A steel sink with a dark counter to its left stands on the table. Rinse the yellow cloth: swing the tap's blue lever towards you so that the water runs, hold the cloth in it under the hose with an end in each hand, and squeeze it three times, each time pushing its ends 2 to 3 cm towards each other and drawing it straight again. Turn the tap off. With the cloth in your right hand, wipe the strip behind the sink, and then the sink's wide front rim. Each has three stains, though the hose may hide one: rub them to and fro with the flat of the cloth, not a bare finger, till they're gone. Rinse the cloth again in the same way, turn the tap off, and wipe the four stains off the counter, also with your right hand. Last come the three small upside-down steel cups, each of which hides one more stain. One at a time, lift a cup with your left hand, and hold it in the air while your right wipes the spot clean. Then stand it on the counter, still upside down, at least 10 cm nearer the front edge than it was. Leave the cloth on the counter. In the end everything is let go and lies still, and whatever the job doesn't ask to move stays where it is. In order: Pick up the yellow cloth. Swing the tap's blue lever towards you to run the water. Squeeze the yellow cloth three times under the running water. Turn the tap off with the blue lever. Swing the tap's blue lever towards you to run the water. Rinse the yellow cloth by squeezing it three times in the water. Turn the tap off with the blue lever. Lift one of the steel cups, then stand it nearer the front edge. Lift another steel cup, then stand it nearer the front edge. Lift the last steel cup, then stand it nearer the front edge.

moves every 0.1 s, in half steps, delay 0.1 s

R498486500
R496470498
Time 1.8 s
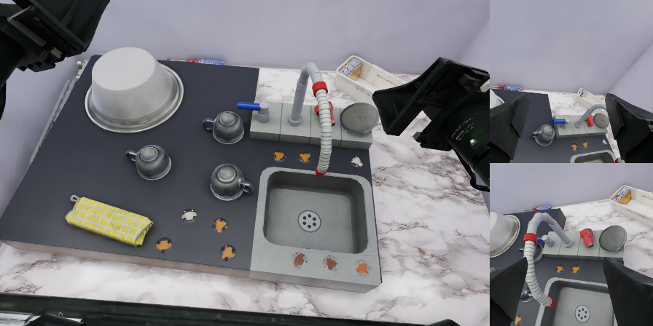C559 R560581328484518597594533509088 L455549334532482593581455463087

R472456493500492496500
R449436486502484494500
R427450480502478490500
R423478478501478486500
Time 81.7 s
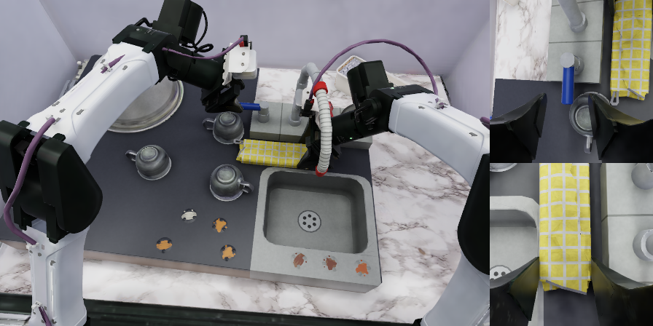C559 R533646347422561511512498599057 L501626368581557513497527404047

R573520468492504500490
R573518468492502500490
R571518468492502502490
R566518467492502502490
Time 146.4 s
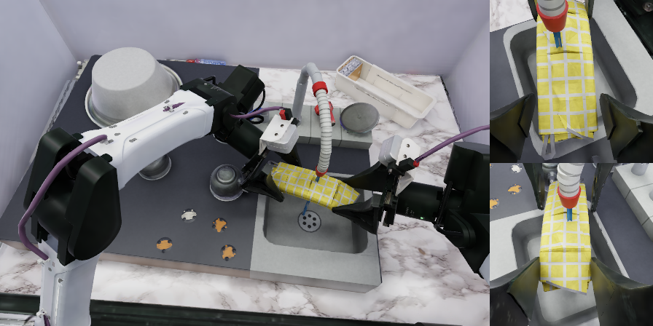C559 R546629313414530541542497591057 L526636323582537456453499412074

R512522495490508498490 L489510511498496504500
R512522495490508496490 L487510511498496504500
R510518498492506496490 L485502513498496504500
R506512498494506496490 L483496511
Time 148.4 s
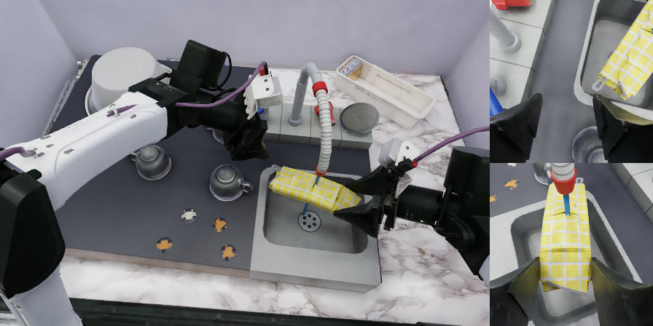C559 R547632312416533542545502589057 L512630344584553513517496402058

R498494502 L474472579519434515495
R500494502 L475470571519440515500
R500494502 L483462561519450511500
R500496502 L487458557520456509500
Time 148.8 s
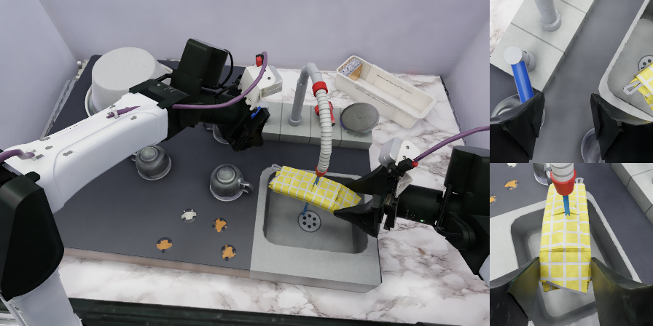C559 R547632312416533542545501589057 L508632352574560532540499408053

L491454555520462505500
L492456550520466505500
L494460548518468505500
L498462544518472505500
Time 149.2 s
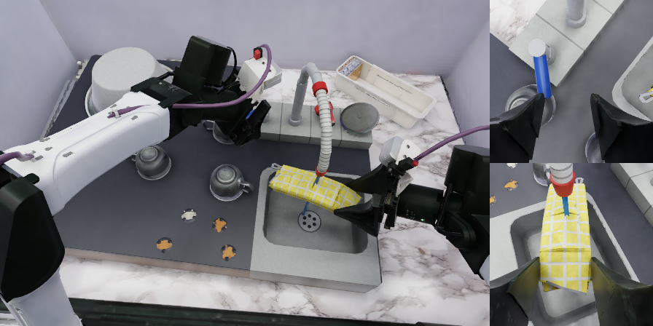C559 R547631313416533542545501589057 L506631356564562545555504416053

L498466542518474505495
L498474540514474505495
L498480536512478505500
L502480532512482503500
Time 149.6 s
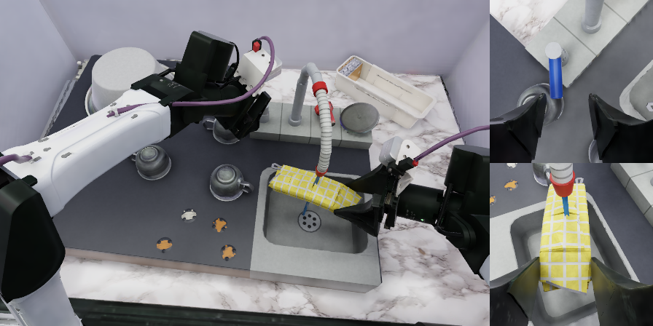C559 R547631313416533542545501589057 L505629359560562551561507421049

L503486526510486504500
L503492522510488504500
L505490520510490504500
L505490520510492504500
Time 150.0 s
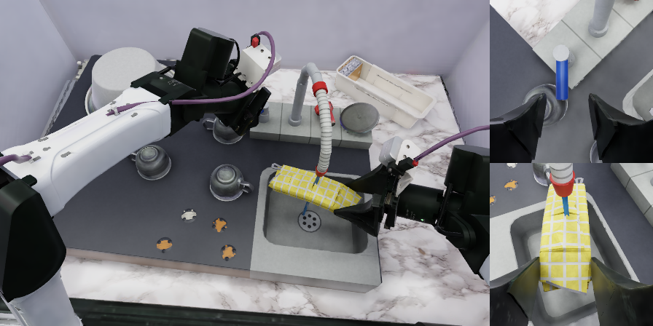C559 R547631313416533542545501589057 L504628360558561554564508423048

L507490518510492504500
L503488518508494502500
L501488514506496500500
L498490510
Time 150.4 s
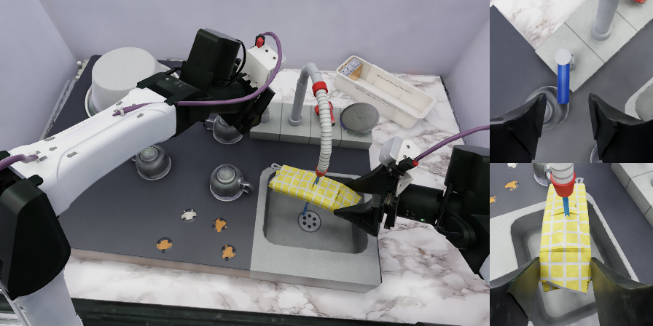C559 R547631313415532542545501589057 L505627362555561557566511425048

L498494506
hold
hold
hold
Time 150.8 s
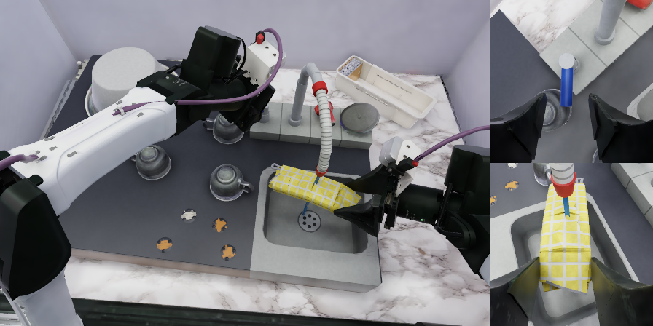C559 R547631313415532542545501589057 L505626363555560559566512426048

R502496498 L502512502
R506494496500502496490 L502522504500502500500
R515494489496506490490 L505544512500504502495
R525498483491512482490 L505566514500506502495
R529506475487512475490 L503576512498506504491
R530514468482512467490 L500576508496506504494
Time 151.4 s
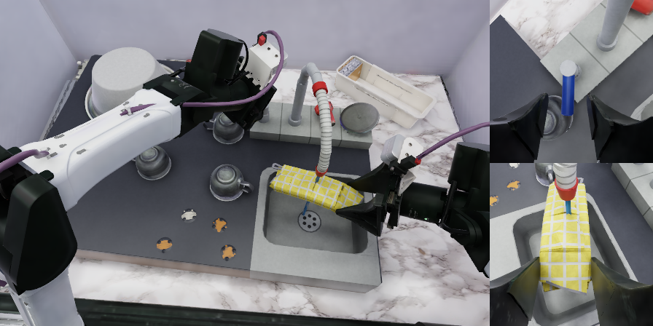C559 R547629312416534542544500590057 L507628365555558560566513426044

R512516463482500467490 L498550504498506502495
R496514458480490469490 L496526500500506502500
R476506457485478473490 L494514496500506502500
R466502460485472477490 L492514496500506502500
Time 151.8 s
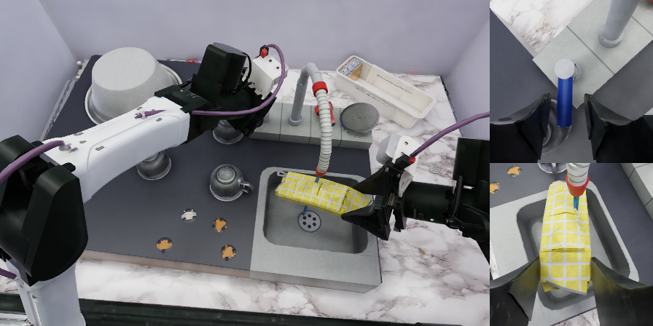C559 R548627308420546539543498590057 L508636366555559559566512426038

R472506467487476481490 L492516494498506502500
R481508473489482485490 L492516494498506502500
R497514480491492488490 L492516492496504502500
R505514486494498490490 L494510494
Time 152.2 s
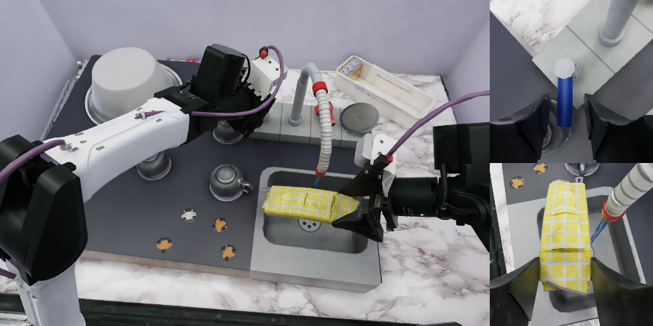C559 R542625305418551525529499596057 L507637366556559558565513425038

R508514492494502490490 L498502496500502502462
R508514494496502492490 L500498498500502500462
R508512496496502492490 L500496498500500500476
R508512496496502492490 L502498496498500500484
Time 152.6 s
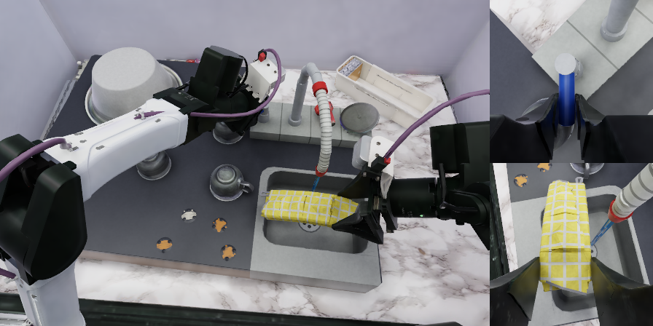C559 R542625304418552524528500596057 L506638366556560558564513424017

R508512496496502492490 L502498496498500500484
R506508498498502494490 L502498496498500500484
R502504498 L500498498500506500490
L500498500500510500490
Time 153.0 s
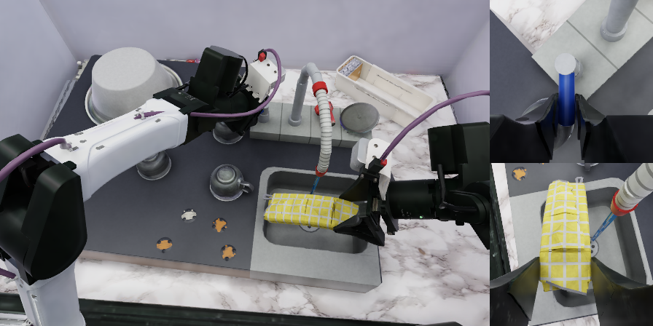C559 R542627303420555523528501596057 L506638366556560558564513424017

L496498506502524502490
L493498512506534504490
L491496518508548506490
L491496524512554509490
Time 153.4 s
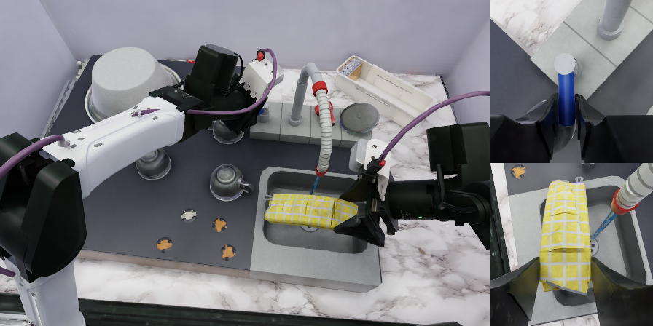C559 R543627303421556523529500596057 L506638367561559553558512420017

L491496528514558509490
L492496532518560509490
L494496538522560509490
L496496540526558507490
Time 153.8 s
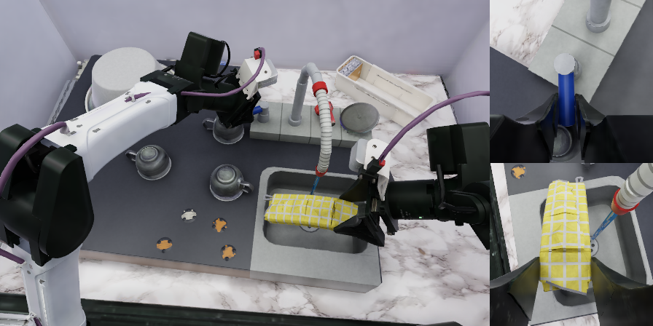C559 R543627303421556523529500596057 L505638368571560538539512409017

L498496538526544507490
L500496540528538505490
L502494542530538505490
L504496544530536503490
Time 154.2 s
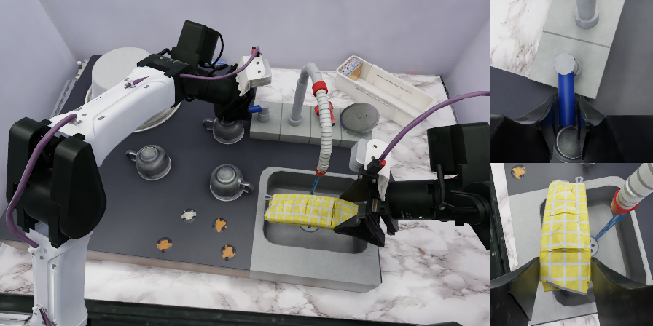C559 R543627303421556523529500596057 L505638369577559523519513403017

L506496546532538502490
L506494548534538500490
L508494548534534500490
L508494548534528498490
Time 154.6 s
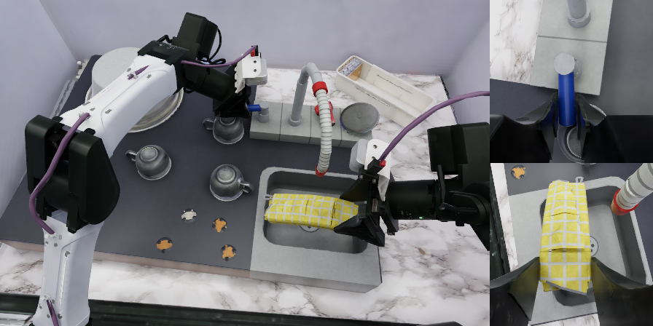C559 R543627303421556524529500596057 L505638370580559510503513401017

L508496546534520498490
L508494544534516498490
L508494544534512498490
L508494544534510498490
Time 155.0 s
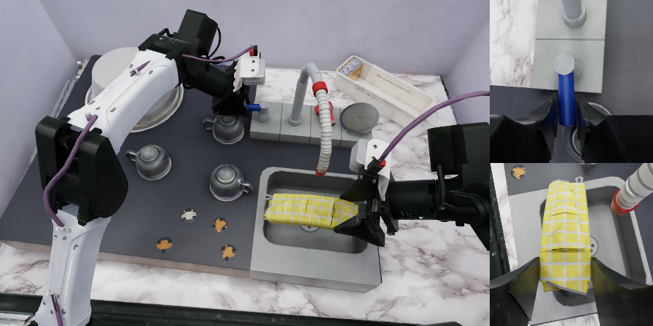C559 R543627303421556524529500596057 L505638371580559506497514401017

L508494544532510498490
L508494542530508499490
L508494542530508499490
L508494542530506499490
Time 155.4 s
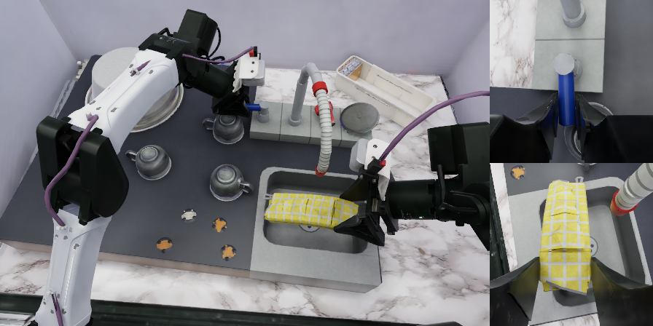C559 R543627303421556524529500596057 L505638371581559505495515401017

L508494542528506499490
R491496486500496504490 L508496532528502499514
R481492473500490506490 L505496522526498499500
R458488458500484508490 L503498514526494499520
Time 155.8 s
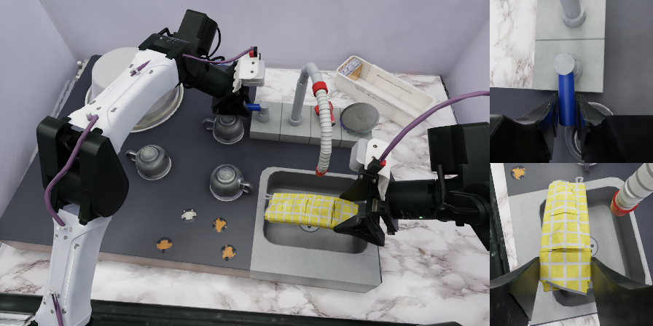C559 R542626303421556524529500596057 L505638371581559505494516401017

R437488445499480512490 L498482492516488499509
R442496453496484510490 L491478484506486504505
R434504471494490508490 L493472482500488504500
R428506494494496506490 L493464486496490504500
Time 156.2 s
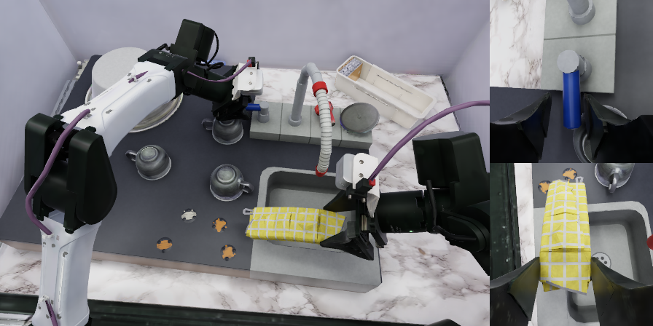C559 R534623295416552516517498598057 L505640373582556513496529404036

R428510504 L493462482494492502500
R427516520498506498490 L485444475494492502510
R426520534498512496490 L476426467492492502510
R420522540500514496490 L472410461492492502508
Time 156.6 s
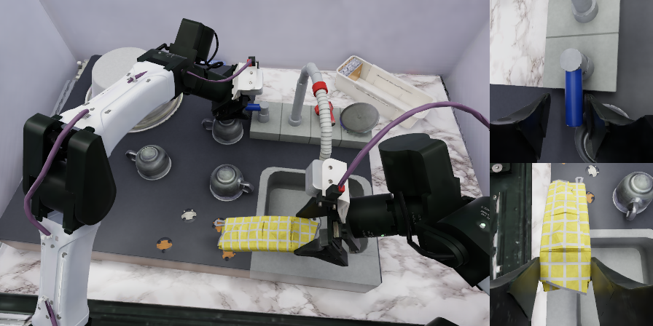C559 R521623292413549509510501599057 L504639373581557514496529404042

R416518544502516496490 L458416452488488505510
R414510550506518498490 L439428449486484505509
R411502554508518500490 L423446442482478507506
R429490556510516502490 L431470447480480507500
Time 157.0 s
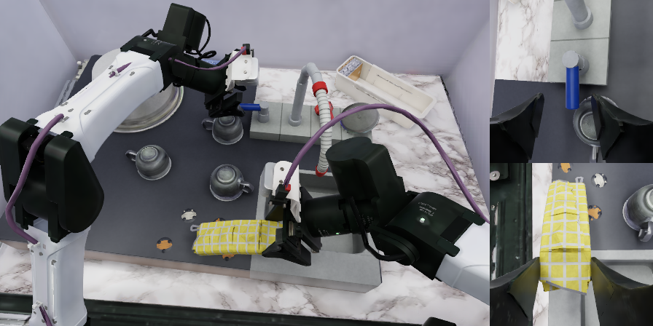C559 R509628293415553506510505599057 L500629370581557516498530405054

R427480558512516503490 L427490444476476509508
R423478558512516505490 L423504442472474509508
R407482555512514503490 L411516432469470512506
R422486548510514504490 L423504444474472509500
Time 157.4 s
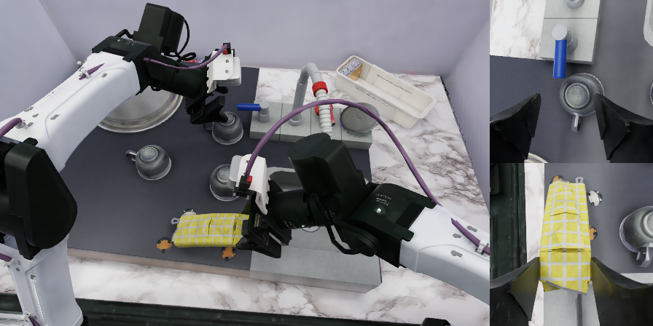C559 R498629297416554508512504599057 L491628364578560519505524403062

R424486550510514504490 L423498444476472509508
R422484552510514504490 L423500440476472509508
R407482555512514503490 L413508432474468509506
R422486548512512503490 L425506440476472509500
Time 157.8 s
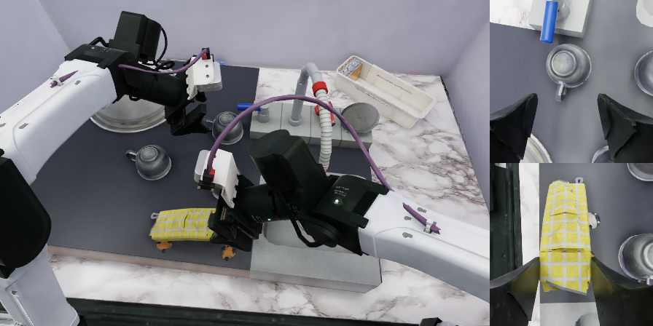C559 R486630300417554509514504599057 L480629359574564523515518403069

R428494546510512504490 L423506440474472509508
R432496545510514502490 L425508438474472509508
R420498550510514502490 L414518428470468509506
R432496541510512502490 L425514434472472507500
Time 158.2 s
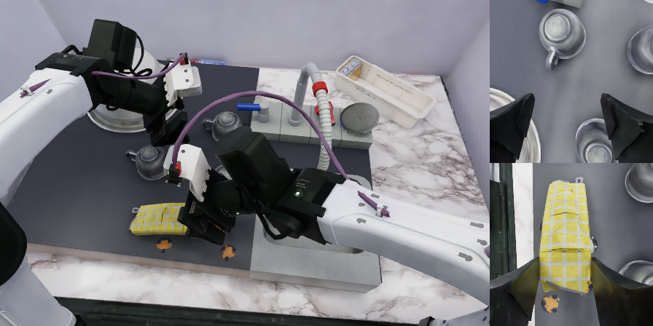C559 R477632302417555510515504599057 L471630355570567527523514404077

R450508537508510500490 L429510437474472507507
R466512536508510498490 L437508439476476507507
R468514536508510498490 L439514437474476507505
R470514532508510498490 L445512439474478507500
